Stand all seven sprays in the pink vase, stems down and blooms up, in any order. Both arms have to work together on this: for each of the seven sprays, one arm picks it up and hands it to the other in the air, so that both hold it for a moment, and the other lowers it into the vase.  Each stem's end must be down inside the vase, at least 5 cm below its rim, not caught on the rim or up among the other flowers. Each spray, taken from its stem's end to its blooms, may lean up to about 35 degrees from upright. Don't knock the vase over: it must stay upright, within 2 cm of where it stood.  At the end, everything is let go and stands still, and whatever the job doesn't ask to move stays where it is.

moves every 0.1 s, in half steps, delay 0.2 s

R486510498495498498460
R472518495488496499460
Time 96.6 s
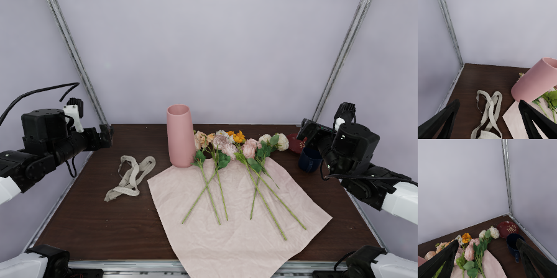C541 R589595372514506599595526485094 L414600373505535593599488500095

R448532493479492497460
R430542490472490495474
R432534491472492495480
R433526489472496497492
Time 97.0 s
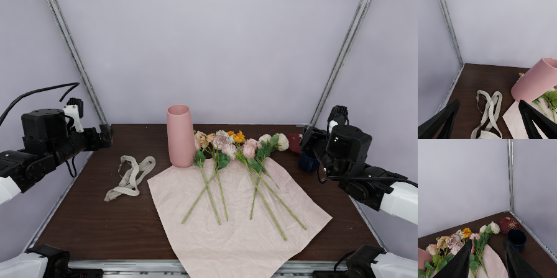C541 R586598372512511599596523486050 L414600373505535593599488500095

R437526487471498498500
R440526488472498497500
R437532487471498498500
R438536484470498496500
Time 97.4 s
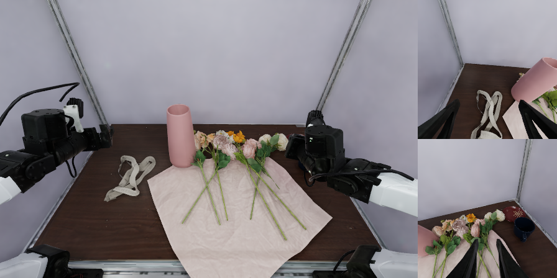C541 R572606370504529596598517491030 L414600373505535593599488500095

R439530486472498497500
R436532485472496497500
R436532485471496498500
R434530486472494497500
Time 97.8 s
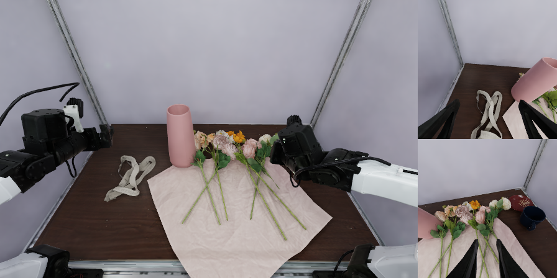C541 R561614368501545590599512493030 L414600373505535593599488500095

R427532485469492499500
R424536482468492497500
R428532482469492499500
R425538479468490497500
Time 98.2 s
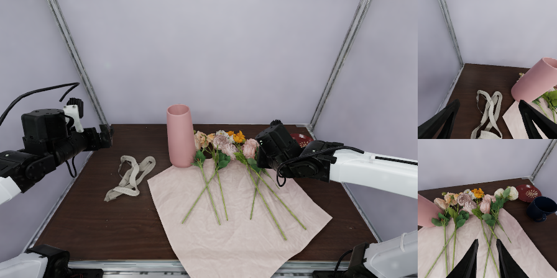C541 R551620366500558582600508495030 L414600373505535593599488500095

R426542479466490498500
R432536481468490497500
R429542480466490498500
R431548479465490496500
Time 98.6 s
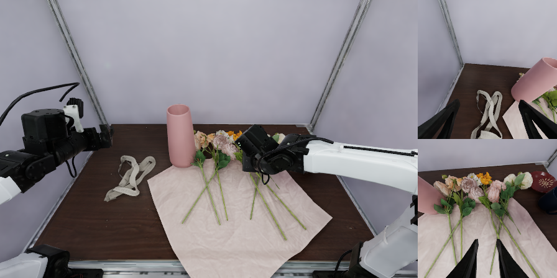C541 R542626364498569573600505499030 L414600373505535593599488500095

R438544480468490497500
R440552479465488496500
R448554478466488498500
R450550481468488497500
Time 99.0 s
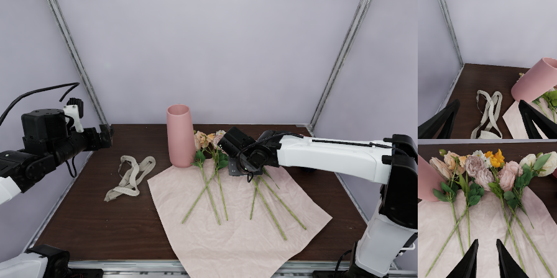C541 R531635363496581558600502503030 L414600373505535593599488500095

R464532483478492499500
R469526485481492498500
R475518487484494499500
R473516493487492500500
